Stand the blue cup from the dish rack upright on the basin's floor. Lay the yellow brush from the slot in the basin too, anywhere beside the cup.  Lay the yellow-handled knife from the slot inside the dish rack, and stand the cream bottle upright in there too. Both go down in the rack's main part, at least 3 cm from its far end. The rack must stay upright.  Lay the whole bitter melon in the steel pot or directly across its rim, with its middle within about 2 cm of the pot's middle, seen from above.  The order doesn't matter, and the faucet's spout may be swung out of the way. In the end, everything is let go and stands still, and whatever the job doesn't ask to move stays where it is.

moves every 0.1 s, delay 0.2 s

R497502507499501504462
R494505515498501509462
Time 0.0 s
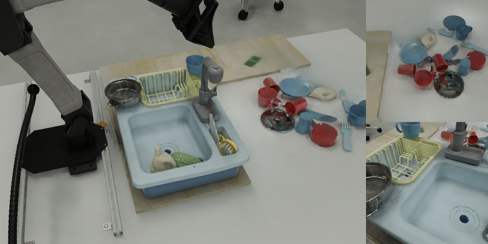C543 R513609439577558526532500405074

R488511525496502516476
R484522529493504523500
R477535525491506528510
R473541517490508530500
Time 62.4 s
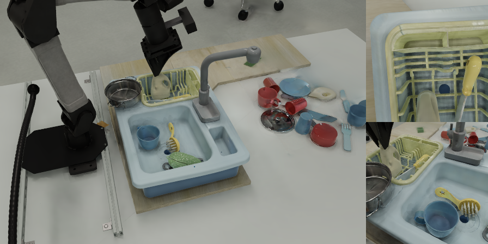C543 R477647452526596506525499403015

R500501501500501501540
R500501500500500501539
R500501500499500501517
hold
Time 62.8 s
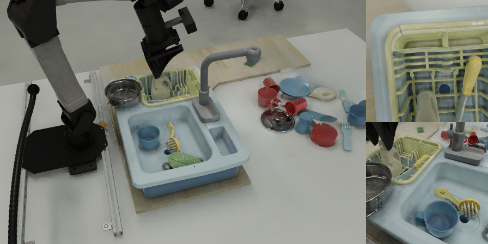C543 R477647452526596506525500403051

hold
hold
hold
R500498500
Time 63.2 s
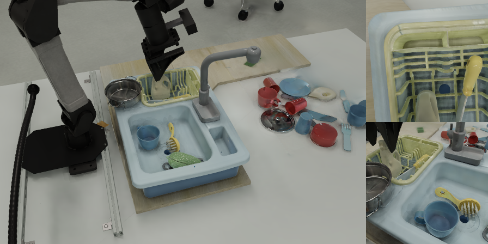C543 R477647452525597505524499403058

R500498500
R500498500
R498483499
R495469497
R497468482498504499500
R497476466495509499500
R495487459493511500500
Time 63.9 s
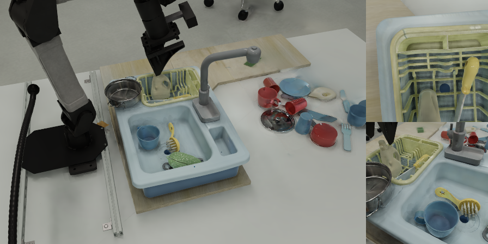C543 R478641453526596506525500403058

R498492452492512500500
R501494452493512498500
R504497449493513497500
R501499461494509498500
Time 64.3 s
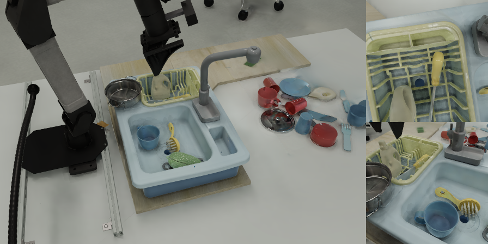C543 R479637442527596498513494401058

R499504461493508499500
R500506458492509500500
R501507451491511499500
R501504462493508499500
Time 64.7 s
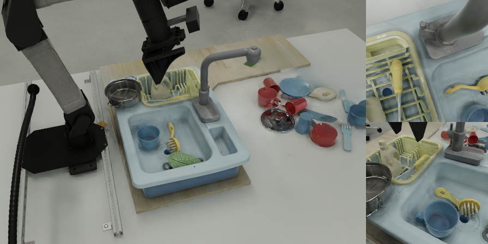C543 R481636430529595490500489401058

R502507464493507498500
R505511463494508497500
R507515456493511496500
R506511467494508496500
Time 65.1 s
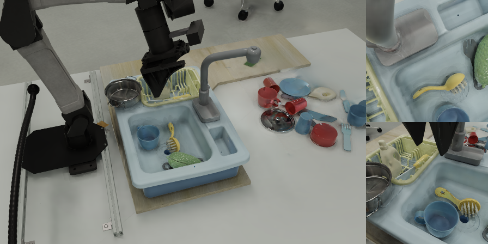C543 R482637419527594481489483402058

R508512472494506495500
R508513474495505495500
R507516473495507496500
R506514474495506496500
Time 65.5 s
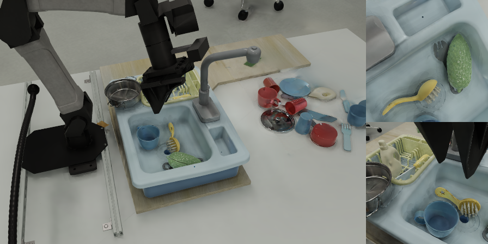C543 R483641407525593472478478405058

R507512479495505496500
R506509485496503497500
R505508487497502498500
R504509489497502498500
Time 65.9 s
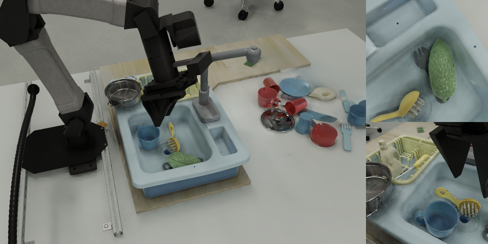C543 R485645399525591466469474409058

R502511488497502499500
R500512488498502500500
R501511488498502500500
R501511488498502500500
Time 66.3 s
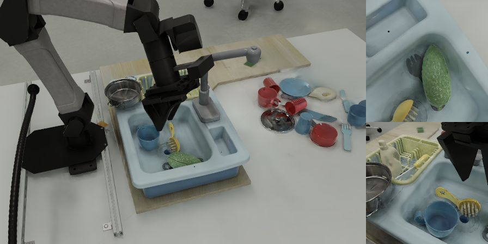C543 R486646397526589464466473410058

R501510491
R500509493
R499507495
R498507496
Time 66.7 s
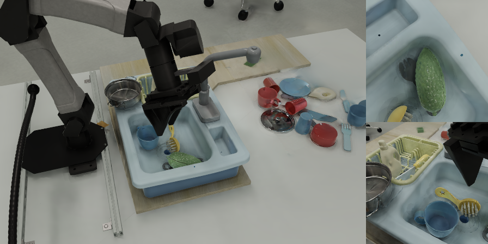C543 R487647394526589462463473411058

R498507496
R497507496
R498505497
R499503498
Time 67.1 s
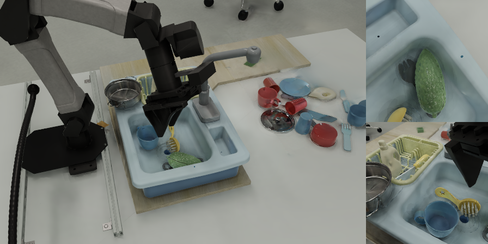C543 R487648394526589462463473411058

hold
hold
hold
hold
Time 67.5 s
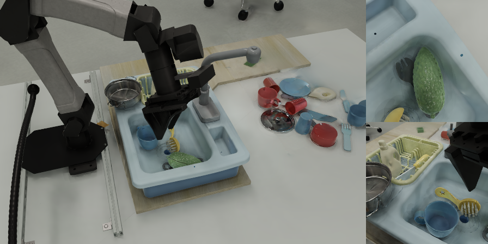C543 R487649393525589461464472411058

R508508493
R516517485500499500500
R521525481
R523526484500496500500
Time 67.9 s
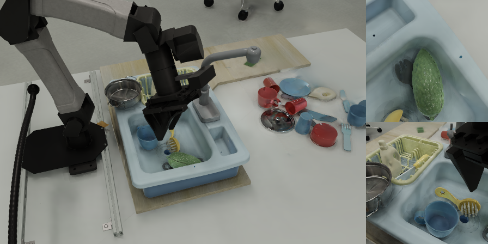C543 R487650392525588461463471412058

R519517492501495498500
R518513495501496497500
R516512496502497497500
R512510498502498498500
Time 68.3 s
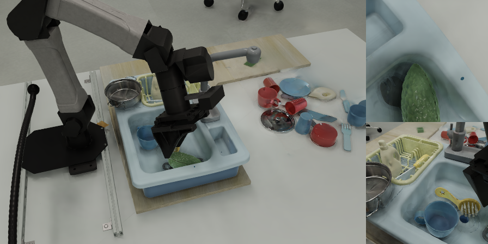C543 R491658386523589460464469412058

R509512498502498499500
R508511499502498499500
R507512499
R506510500
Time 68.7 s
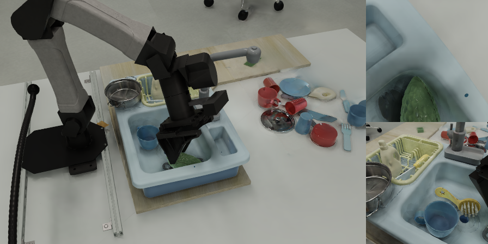C543 R494661384525588460465469412058

R505509501
R506509501
R505510500
R505511500
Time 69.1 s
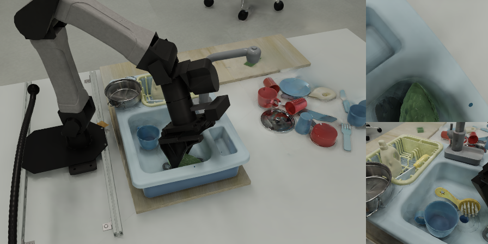C543 R495663383526588460465469411058

R504509501
R504506502
R503504503
R503503503
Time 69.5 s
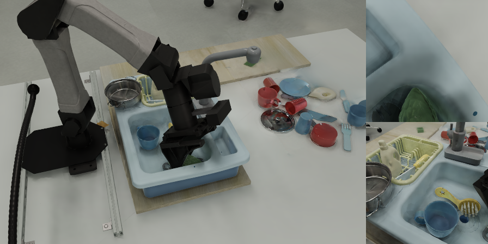C543 R496665382526588460465469411058

R502503503
R501503504
R501503503
R501501502
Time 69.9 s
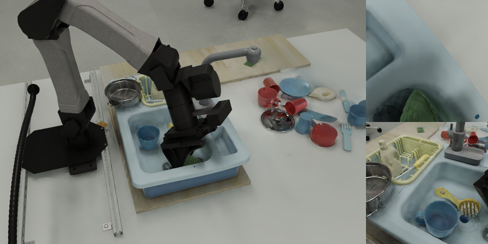C543 R496666382526588460465470411058

hold
hold
hold
hold
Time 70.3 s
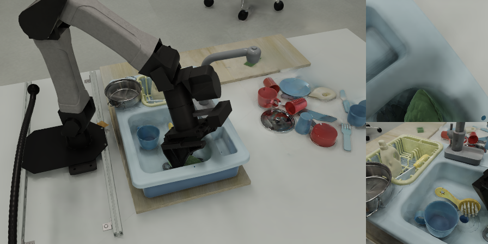C543 R497666383526589462466471410058

R500499500500500500495
R500499500500500500495
R500499500500500500490
R500499500500500500490
R500499500500500500495
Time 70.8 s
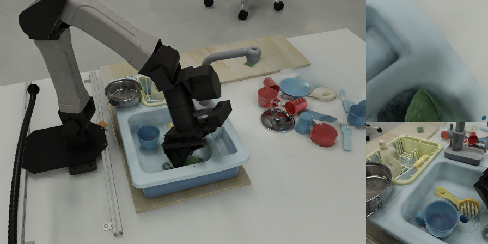C543 R497666383526589462466472410050

R500499499500500500490
R500499499500500500490
R500499499500500500490
R500499499499501500490
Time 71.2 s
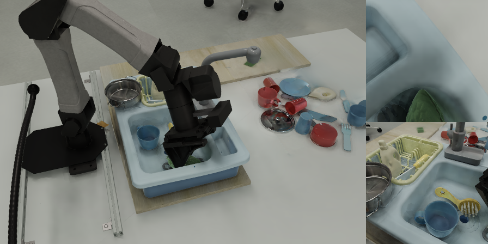C543 R497666383526589462466472410040

R500499499499501500495
R500499499499501500495
R500499499499501500495
R500499499499501500505
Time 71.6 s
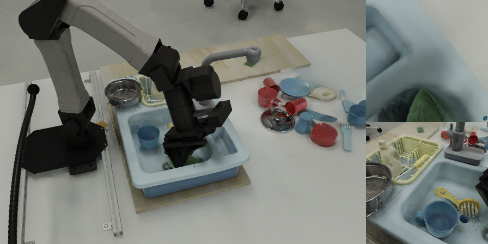C543 R497666383526589462466472410039

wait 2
R497487502
R495475506
R491464512500498499500
R488456518502496497500
R476450529505490497500
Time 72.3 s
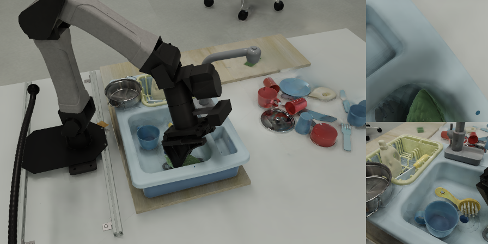C543 R496664383524589461466470411039

R467449537509486498500
R458454547512481499500
R453459552513478500500
R453473551512479502500
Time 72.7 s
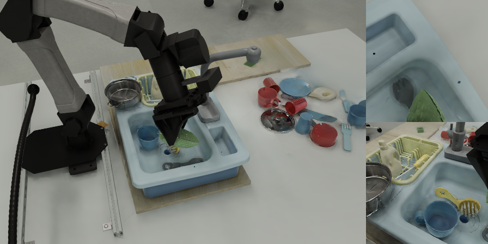C543 R491647390533588465472474408039

R455484546512481503500
R458492542511483504500
R468496531509488503500
R469498531508489502500
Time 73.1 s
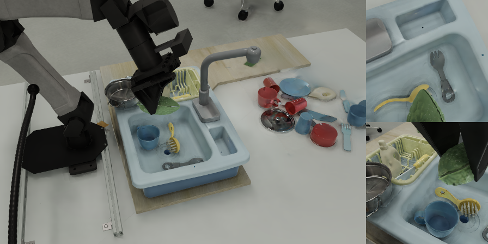C543 R480637404541589480490483402039

R468500533509489502500
R464500538509488501500
R468502529508491502500
R468506526508493503500
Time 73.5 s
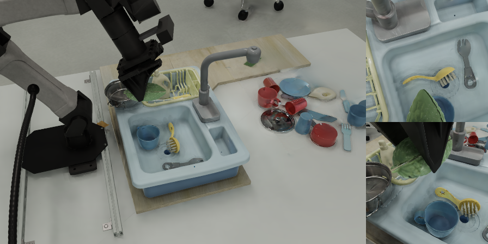C543 R472634414544590491504488401039

R470509523507495503500
R471510525506493503500
R474508520505495503500
R480507513504498502500
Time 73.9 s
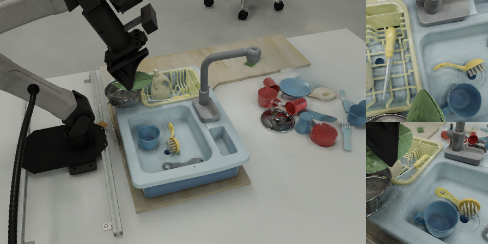C543 R464634424545589502516494401039

R485511509503501502500
R488513506502502502500
R490514504501502503500
R492513504501502502500
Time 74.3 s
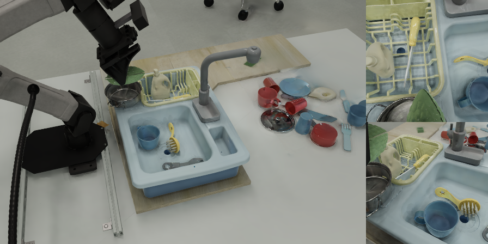C543 R459634429545589508522497402039

R493513504
R493513505
R494511505
R496508504
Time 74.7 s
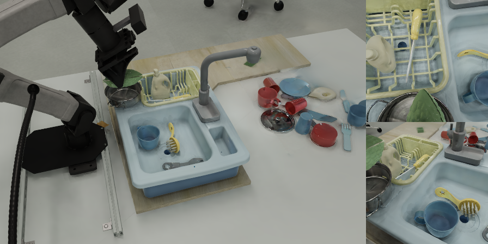C543 R457637430544590506521497402039

R498506503
R499505503
R498505503
R498505503
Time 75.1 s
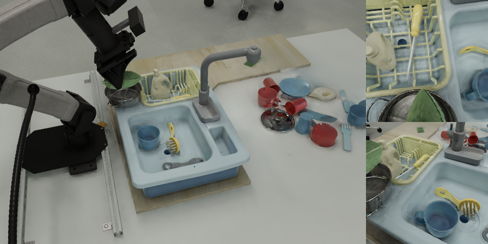C543 R456639430544590506520497402039

R498505503
R499503503
R500501503
R500501503
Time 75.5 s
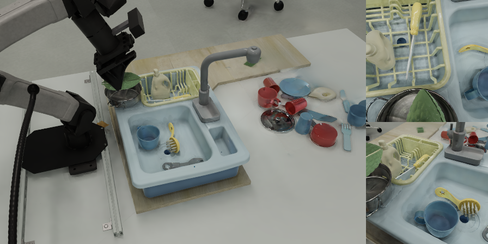C543 R456640430544590506519497402039

R499501503
R499501502
hold
hold
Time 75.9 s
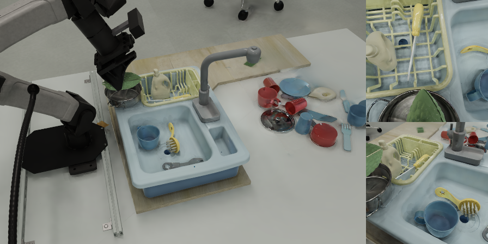C543 R456640431544590507519498402039

hold
hold
hold
R500504500
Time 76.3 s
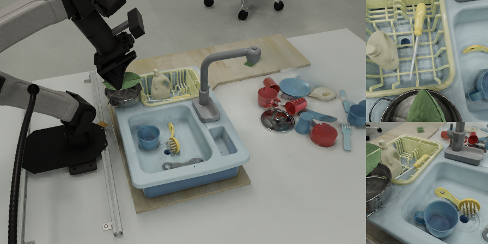C543 R456640431544590508520499402039

R500508500
R500507500
R500506501
R501505502
R501506502
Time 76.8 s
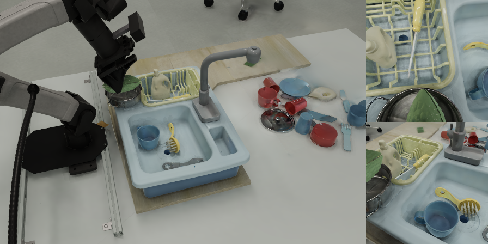C543 R455642431543590507520498402039

R502507502
R502507502
R502506502
R502503502
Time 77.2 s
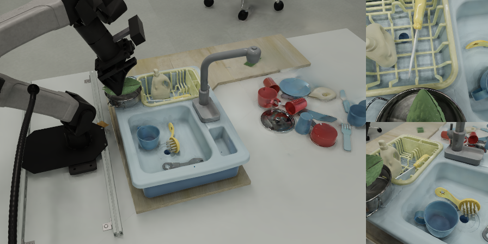C543 R455645431542590507520498402039

R502500502
R502499501
R502499500
R502499499
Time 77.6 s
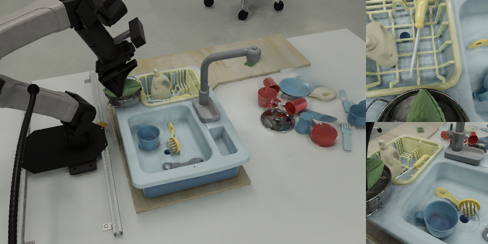C543 R455646432542590507520499402039

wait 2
R501500499499500500520
R501500499499500500520
R501500499499500500514
hold
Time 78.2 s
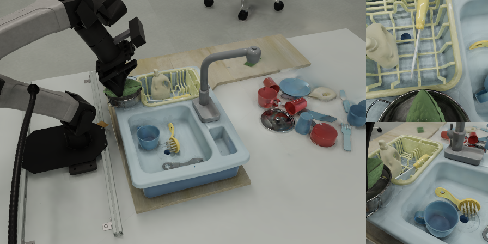C543 R455646432543590508520499402053

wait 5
R499487500
R497475499
R496458499
R493449497
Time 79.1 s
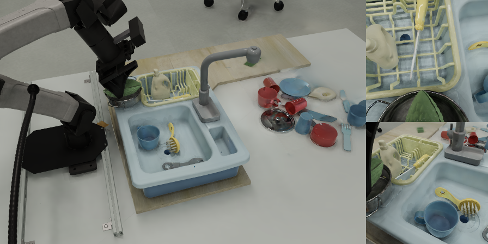C543 R456645432544590508520499402058

R491458494
R489469491497502503500
R489486490496502504500
R490495491496502504500
